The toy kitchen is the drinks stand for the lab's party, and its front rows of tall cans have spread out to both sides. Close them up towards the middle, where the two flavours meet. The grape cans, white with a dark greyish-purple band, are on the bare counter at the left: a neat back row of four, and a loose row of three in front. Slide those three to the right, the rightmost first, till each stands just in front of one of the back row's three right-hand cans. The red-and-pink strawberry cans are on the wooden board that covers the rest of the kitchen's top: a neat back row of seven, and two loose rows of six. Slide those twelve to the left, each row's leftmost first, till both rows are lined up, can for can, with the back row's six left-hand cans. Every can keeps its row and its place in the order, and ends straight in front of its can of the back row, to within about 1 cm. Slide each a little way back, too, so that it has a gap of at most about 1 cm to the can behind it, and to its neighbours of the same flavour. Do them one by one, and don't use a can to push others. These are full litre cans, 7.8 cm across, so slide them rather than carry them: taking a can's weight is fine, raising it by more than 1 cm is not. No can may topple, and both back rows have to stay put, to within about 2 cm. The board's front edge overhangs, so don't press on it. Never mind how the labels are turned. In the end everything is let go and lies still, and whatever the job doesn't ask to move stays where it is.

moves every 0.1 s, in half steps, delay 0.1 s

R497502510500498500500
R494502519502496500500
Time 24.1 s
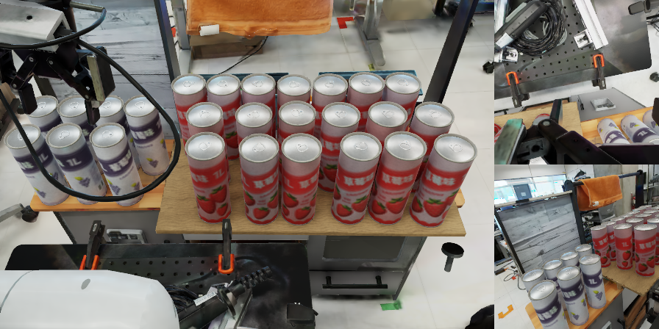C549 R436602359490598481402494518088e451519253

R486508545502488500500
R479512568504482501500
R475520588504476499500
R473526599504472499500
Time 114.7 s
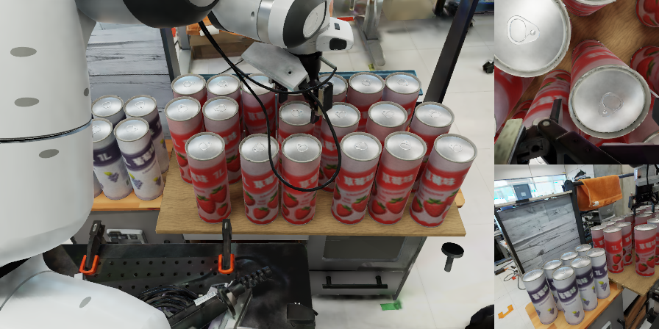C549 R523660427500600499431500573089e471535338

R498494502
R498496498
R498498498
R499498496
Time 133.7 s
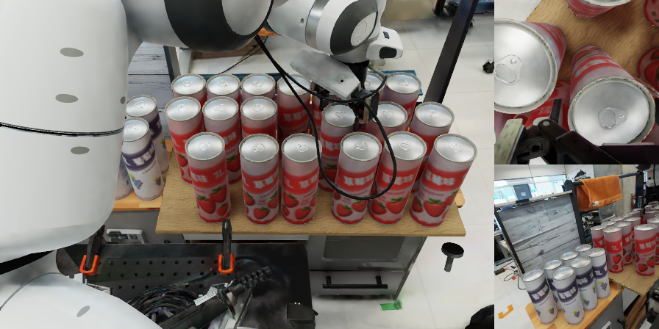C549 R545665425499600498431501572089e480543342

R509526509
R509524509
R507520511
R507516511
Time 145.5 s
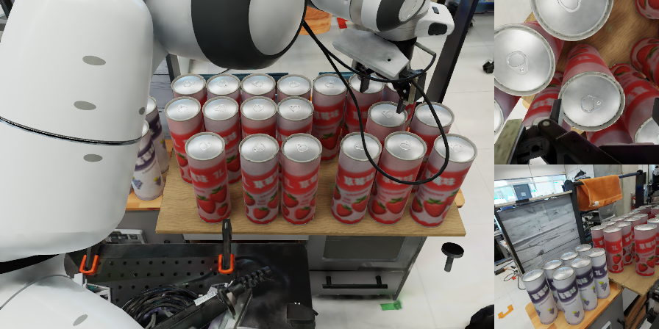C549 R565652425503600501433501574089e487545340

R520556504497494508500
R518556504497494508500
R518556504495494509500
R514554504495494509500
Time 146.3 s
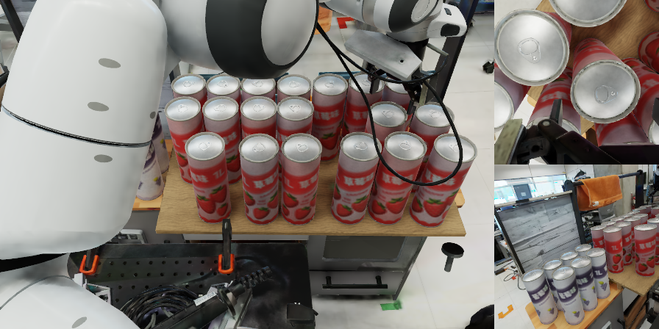C549 R570653424503600501433502574089e490548341

R499554506497494508500
R501552504497494508500
R504544501497496506500
R504532501
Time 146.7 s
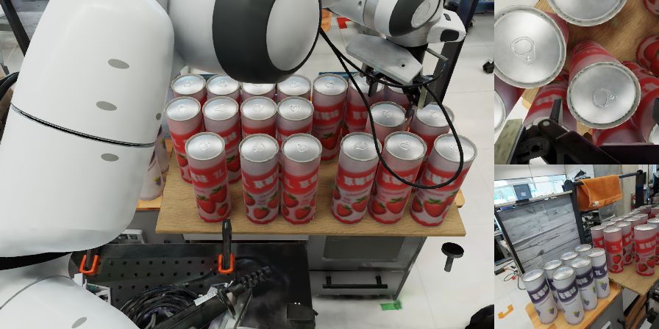C549 R570657425500600501431500573089e491551342

R502518498
hold
R496494499
R496492498
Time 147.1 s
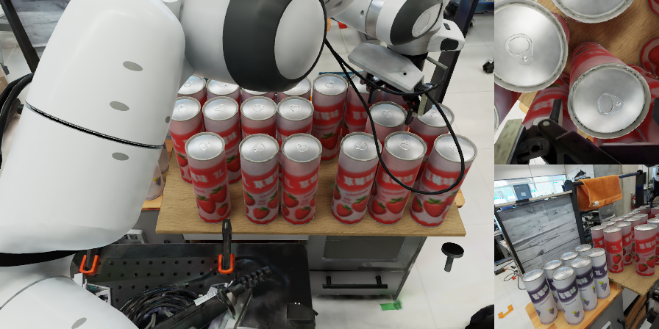C549 R570661425499600500431500572089e492554344

R496494498
R497496496
R495496495
R495496495
R495496495
R495496495
R495498495
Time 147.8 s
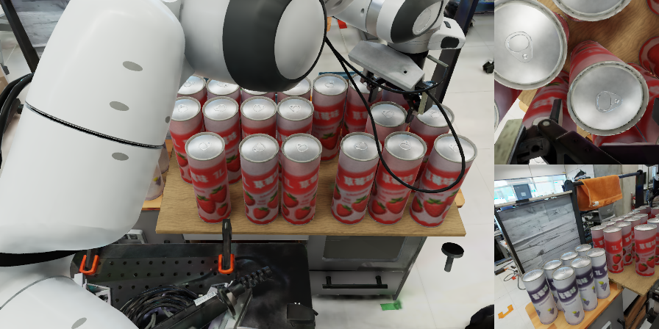C549 R571660426499600500431500572089e492554344

R495500495
R497500496
hold
hold
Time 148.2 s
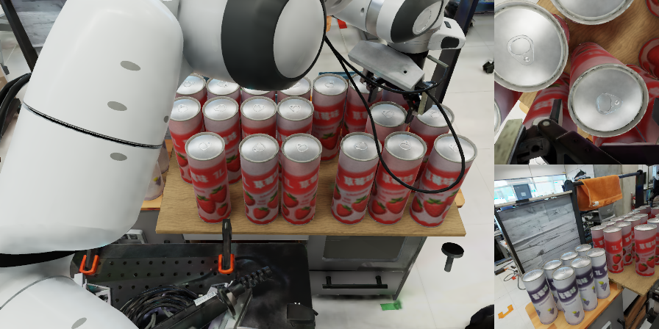C549 R570659425499600500431499572089e492553343

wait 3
R503504506
R505508511
R507512511
R507514511
R509520509
R509524509
R509530509
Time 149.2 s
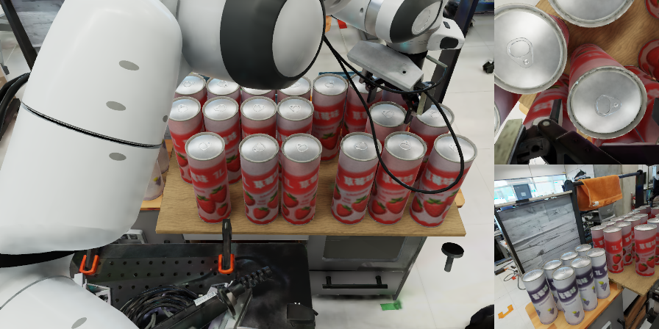C549 R570660425499600500431499572089e492553343

R509532511
R509528511
R508528513
R508528513
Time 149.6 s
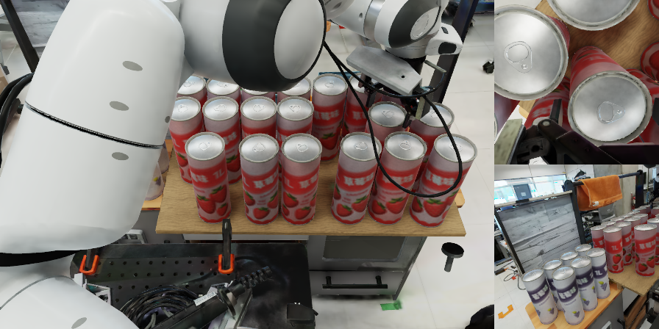C549 R569662424498600499431500572089e492554344

R508526513
R509528511
R507528511
R507526511
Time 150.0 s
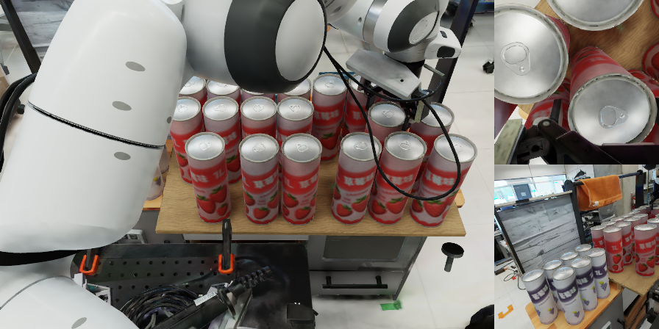C549 R570664424499600499431500572089e493555344

R506522513
R506518513
R506516513
R506514513
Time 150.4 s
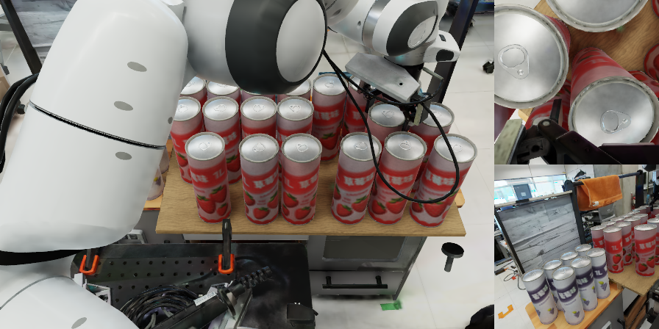C549 R569666424499600499431500572089e493555345

R506514513
R507512511
R507510509
R507504507
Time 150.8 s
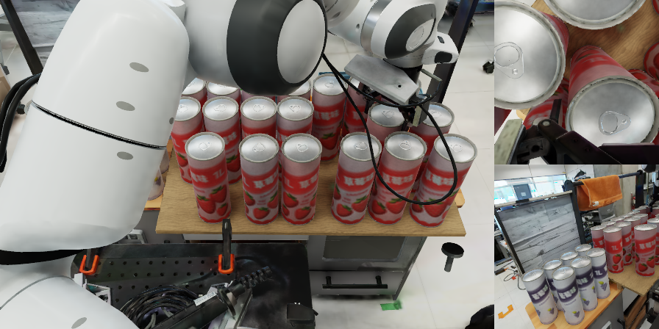C549 R570667425499600499431500572089e493556345

R505500507
R505496505
R504496502
hold
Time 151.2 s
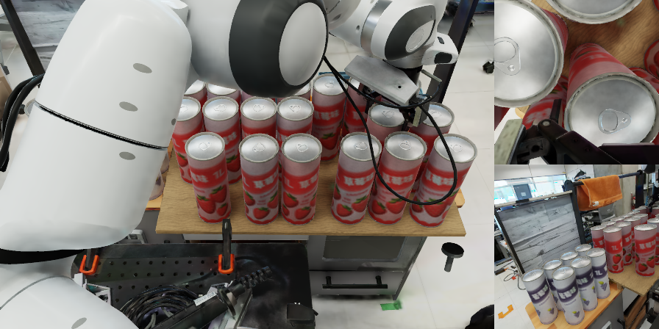C549 R570668426500600500431500572089e493557345

hold
hold
hold
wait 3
R498500498498500500482
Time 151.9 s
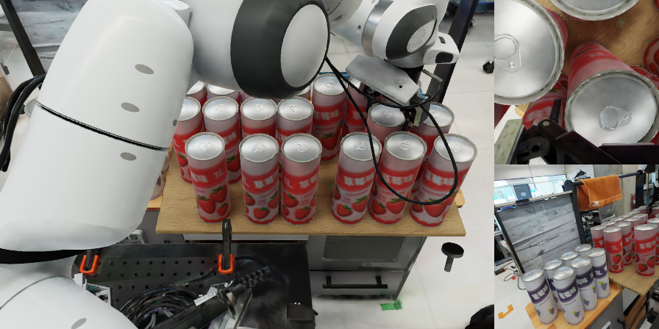C549 R571668426499600500431499572089e494557345

R498500498498500500482
R500496498498500500485
R500494500498500500492
R500490500498500498492
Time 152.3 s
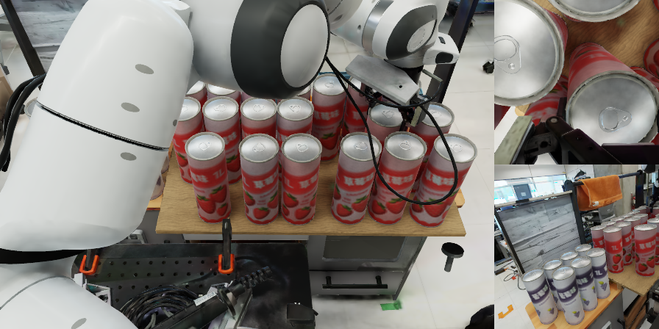C549 R570668426499600500431499572079e493557345

R500488500498500498492
R500488500
R500488500
R500486500
R500486500
R500488500
R500488500
R500488500
R500490498
R502490498
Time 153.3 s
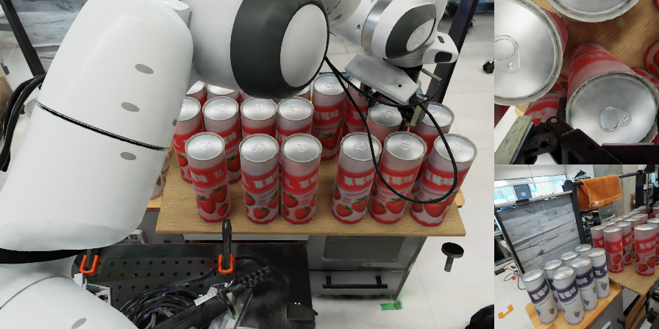C549 R570668426499600500431500572079e493557345

R502492498
R504492497
R504494499
R506494497
R506496497
R506496499
R506496499
R506496497
R506496499
R506496499
R506496499
R504496499
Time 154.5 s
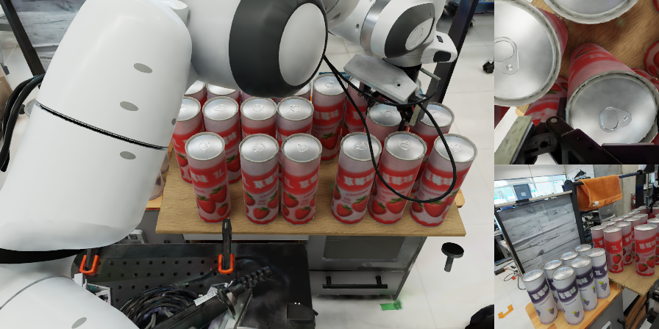C549 R570667426500600499431501572079e493557345

R502496500
R500496502
R498496504
R498496504
R491496505
R485496506
R469496508
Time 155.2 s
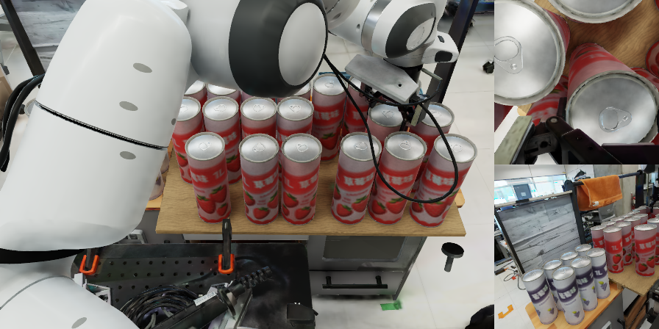C549 R570667425500600499431501572079e493557345

R454498510
R436498510
R426498509
R421498506502502502490
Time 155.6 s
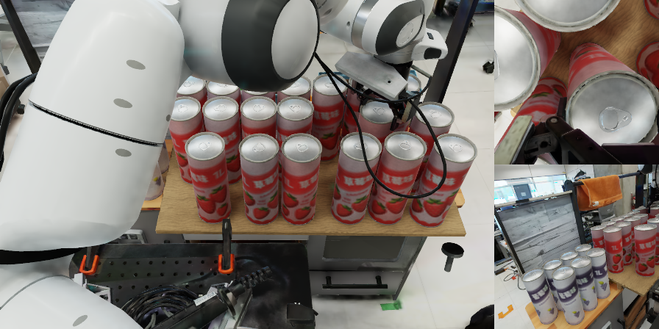C549 R565667428500600499431501572079e491556346

R419496504
R423496500
R430496499
R446496497
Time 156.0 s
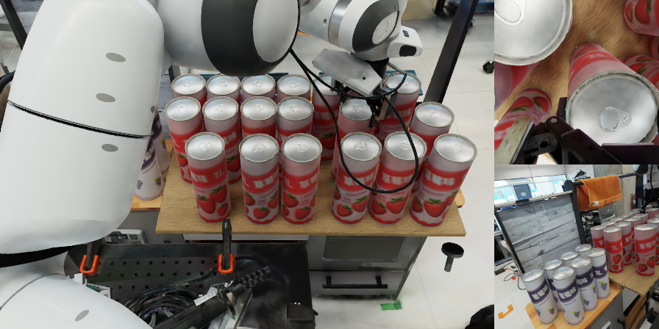C549 R554667431499600498431501572079e486552347

R454496496
R460496495
R466496496
R468498496
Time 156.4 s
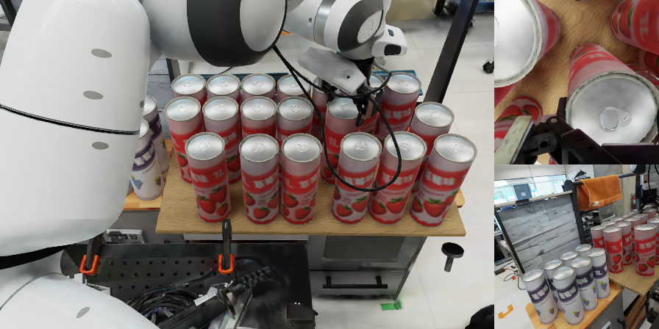C549 R548667431499600498431501572079e483550346

R470498498
R472498498
R474496497
R476496497
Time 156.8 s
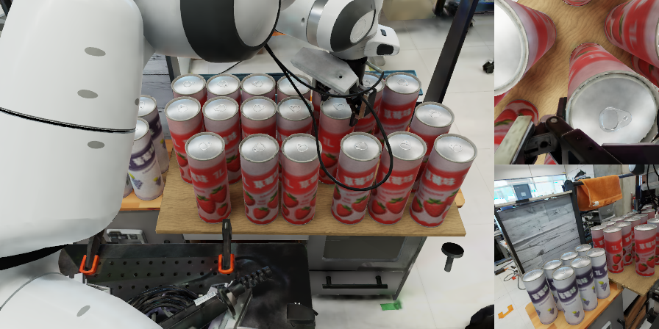C549 R545667432499600498431501572079e482549346

R480496496
R484498496
R489500495
R491502495
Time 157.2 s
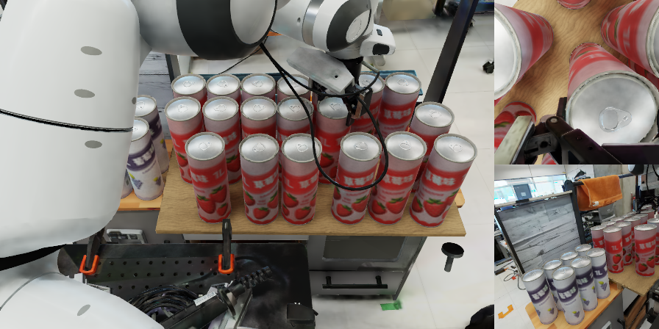C549 R543667432499600498431501572079e481548346

R491502495
R492502497
R492502497
R492502497
R492502497
R492502497
R492502497
R492502497
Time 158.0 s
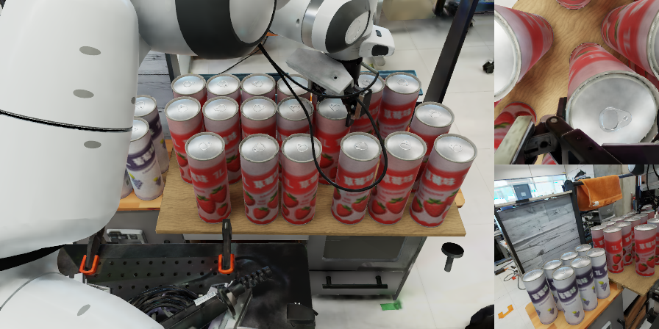C549 R543668432499600499431501573079e481548346

R494502499
R496502499
hold
hold
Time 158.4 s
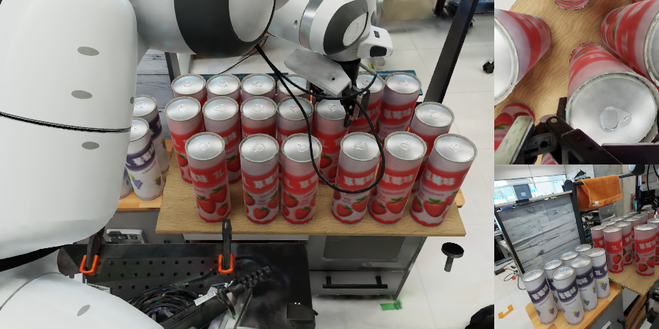C549 R542668431500600500431500573079e481547345

hold
hold
hold
R500500500500498500514
